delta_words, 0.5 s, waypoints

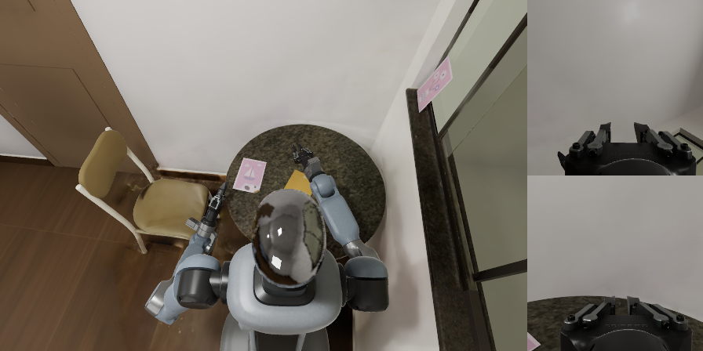R 134 1120 892, -32 23 92, 93 -12 35, 16. L -180 1118 672, 41 -60 68, -18 -79 -58, 33. Camera 1252, -1 84 54, 100 1 0

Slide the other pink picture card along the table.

R left 139 down 116 near 113 tipnear 15 ccw 20 tipright 1 open 2 L right 0 tipaway 0 open 1
